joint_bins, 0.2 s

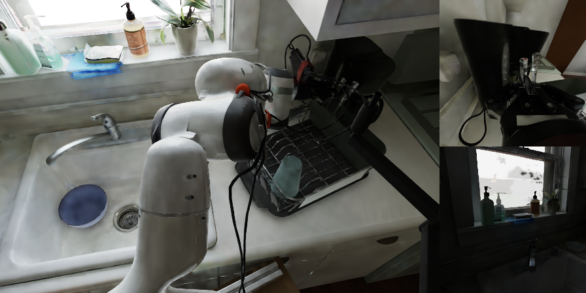R joints -26 49 -28 -81 -81 136 -59, 453 -717 184, -24 -94 -25, -97 22 9, 15. Camera -81 -51 835, 57 -25 -78, -40 -92 0

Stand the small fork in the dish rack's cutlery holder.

128 128 128 128 128 128 128 0
